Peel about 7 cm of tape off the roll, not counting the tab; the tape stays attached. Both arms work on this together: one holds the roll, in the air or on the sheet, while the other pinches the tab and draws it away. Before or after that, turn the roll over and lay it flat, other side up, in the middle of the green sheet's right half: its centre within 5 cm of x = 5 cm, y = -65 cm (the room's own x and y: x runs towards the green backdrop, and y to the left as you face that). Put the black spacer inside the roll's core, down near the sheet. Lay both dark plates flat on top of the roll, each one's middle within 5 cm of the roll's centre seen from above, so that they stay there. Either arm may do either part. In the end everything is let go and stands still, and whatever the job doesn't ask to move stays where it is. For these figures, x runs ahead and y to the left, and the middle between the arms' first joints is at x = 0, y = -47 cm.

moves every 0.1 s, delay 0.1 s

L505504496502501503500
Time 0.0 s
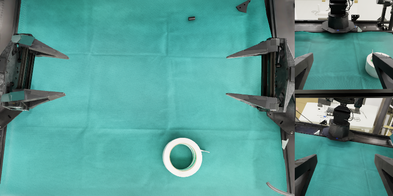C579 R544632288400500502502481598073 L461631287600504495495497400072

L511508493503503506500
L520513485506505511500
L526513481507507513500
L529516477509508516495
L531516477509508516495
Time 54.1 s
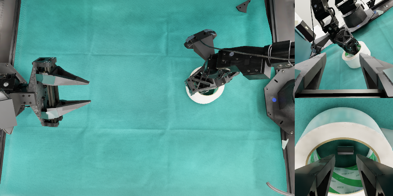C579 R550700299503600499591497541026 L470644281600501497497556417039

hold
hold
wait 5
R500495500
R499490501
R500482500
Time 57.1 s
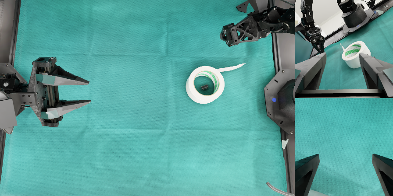C579 R568688340470590532590515542067 L470644281600501497497556417039

R530502535514505502505
R529503533513505501500
R528503530512505500500
R525504525510505499500
R522505520508504499500
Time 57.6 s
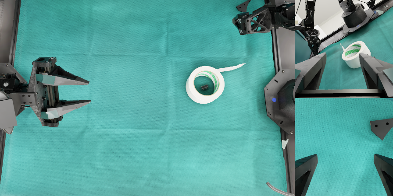C579 R580688353470580551591508541071 L470644281600501497497556417039

R517504517507503499500
R514504513505502499500
R512504511504502499500
R510504510503502499500
R510505508502502499500
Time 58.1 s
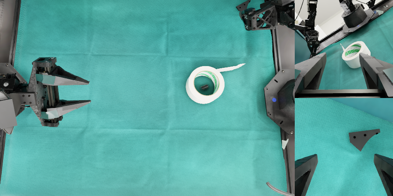C579 R585688359472575560592502539071 L470644281600501497497556417039

R509504508502502499500
R509503508502502499500
R509504508502502499500
R509505506
R506505504
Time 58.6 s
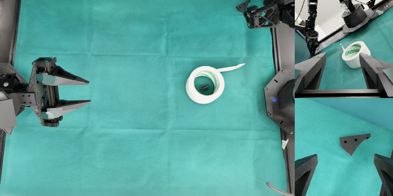C579 R588688362474573564592499539071 L470644281600501497497556417039

R504504503
R503504502
R503504502
R503504502
R502502502
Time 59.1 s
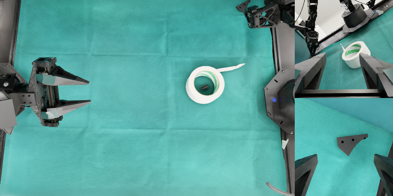C579 R589689362474573564592499539071 L470644281600501497497556417039

hold
hold
hold
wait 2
R499506507501501500500
R498511514
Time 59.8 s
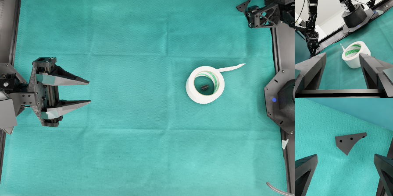C579 R589690363475573563593499537071 L470644281600501497497556417039

R497518520501502500500
R498518523
R498513518
R498512515501501500500
R498512512
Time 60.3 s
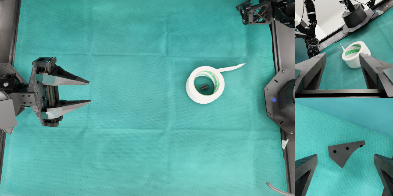C579 R589698369477573564594499535071 L470644281600501497497556417039

R498511510
R499507507
R499505505
R499506502
R499506502
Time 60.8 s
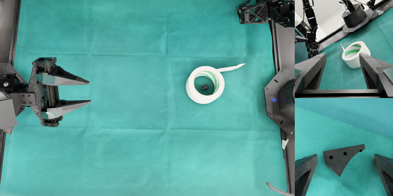C579 R589703372477573564594500534071 L470644281600501497497556417039

R499504501
R500504499
R501506497
R501506496
R502506495
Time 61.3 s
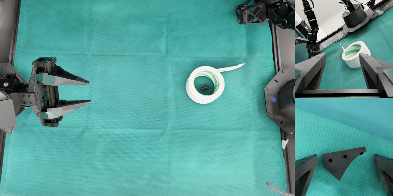C579 R588704373476571566594500534071 L470644281600501497497556417039

R502505494
R502505494
R502505494
R502505494
R501504494
R501504494498500499460
R502505494498500499460
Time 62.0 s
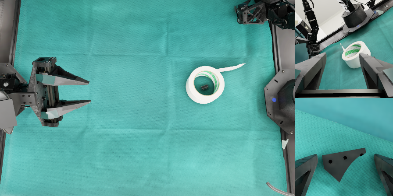C579 R588704373476571566594500534065 L470644281600501497497556417039

R502505493498500499460
R501504495499500499460
R501504494499500499460
R501504495499499499460
R501504494
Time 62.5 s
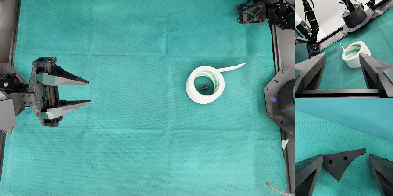C579 R589704373477571567594500533059 L470644281600501497497556417039

R501504495
R501504495
R500503496
R501504495
R500503495
R501504495
R501504495
R501504495
R501504495
R501504495
R500504495
R501504495
R501504495
R498494491498498499490
R494484486498497500490
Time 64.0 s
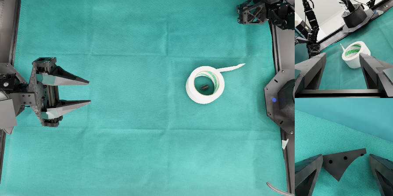C579 R589704373477571567594499534059 L470644281600501497497556417039

R487470480499494500490
R479455479501492501490
R473455474502489501490
R469460468502486501490
R468474465502485501490
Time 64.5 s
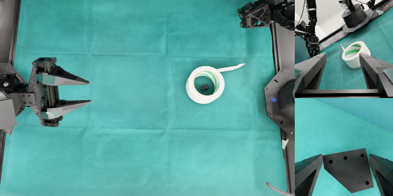C579 R583692363471574561590499543059 L470644281600501497497556417039

R469484466502485501490
R472490470502487501490
R472491471502486502490
R471491469502485502490
R471493469502485502490
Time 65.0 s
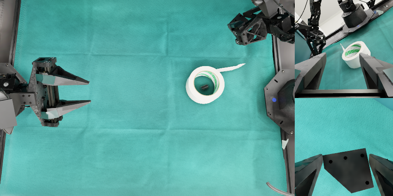C579 R572688348459573554579499561059 L470644281600501497497556417039

R471493469501485502490
R470494468501484501490
R471493469501484501490
R471494468501484502490
R471494467501484502490
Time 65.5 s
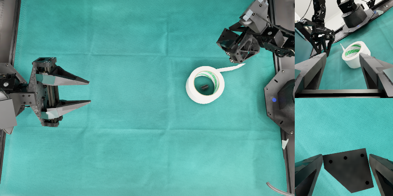C579 R561687335448573544563499578059 L470644281600501497497556417039

R471493468501484502490
R470493467501484502490
R469492467501485503490
R468491469501485503490
R466490469501486503490
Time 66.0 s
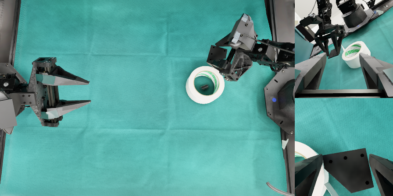C579 R551687320440574530544499590059 L470644281600501497497556417039

R465490469502485503490
R466490469502486504490
R469492472501488504490
R472492477501490504490
R474492480501492504490
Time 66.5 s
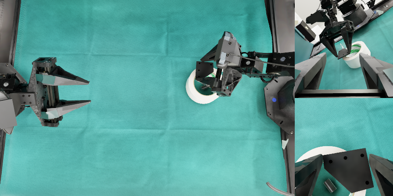C579 R541688307435573518526499597059 L470644281600501497497556417039

R481492488501494503490
R484495491500496504490
R485498494500497504490
R486498494501497504490
R488498496501498503490
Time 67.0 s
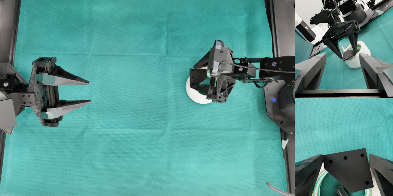C579 R537689303433573513519499598059 L470644281600501497497556417039

R490499497501499503490
R490500498500499504490
R491498498500499504490
R492499498501499503490
R494501500
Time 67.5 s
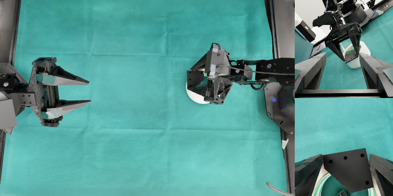C579 R536692302432572513518499598059 L470644281600501497497556417039

R495500499
R496500498
R498500498
R498500498
R497499498
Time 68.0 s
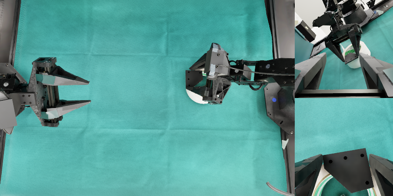C579 R535692303431571514519500598059 L470644281600501497497556417039

R498500498
R497499498
R498500498
R497499498
R497499498
R498500498
R498500498
R498500498
R498500498500499500514
R498500498500499500511
R498499498500499501509
R497497499
R497496499
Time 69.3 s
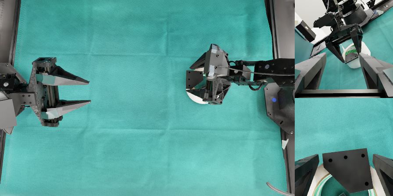C579 R535692302432572513518499598068 L470644281600501497497556417039

R498498499
R498493499
R499488499
R501482503500501500500
R502477506500502501500
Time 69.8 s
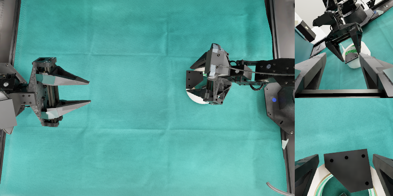C579 R535691302432572513518499598068 L470644281600501497497556417039

R508479519501506501500
R514482530501510502500
R520489537500514501500
R525497537500515500500
R525500535500514500500
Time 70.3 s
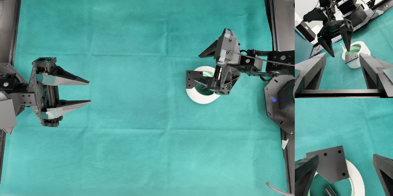C579 R541684311433571521529499596068 L470644281600501497497556417039

R525502536500515500500
R526502536501515500500
R525501536501515500500
R526500535500515500500
R528501535500516500500
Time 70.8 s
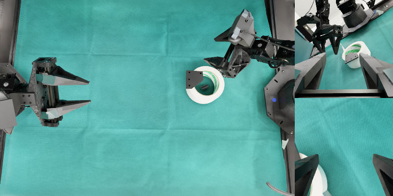C579 R551685325439571535550500587068 L470644281600501497497556417039

R528502533500515500500
R530502531500515500500
R532501529500515500500
R531501527500515500500
R533501525500515500500
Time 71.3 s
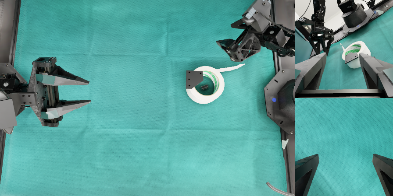C579 R563686338449571548568500574068 L470644281600501497497556417039

R536502524500516500500
R535502522500515500500
R535502522500515500500
R536502522500516500500
R535502521500515500500
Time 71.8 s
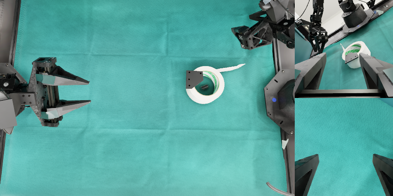C579 R577686347460572558582500557068 L470644281600501497497556417039

R536502521500516500500
R538503520500516499500
R536503519499515499500
R538503517499515499500
R539502516500516500500
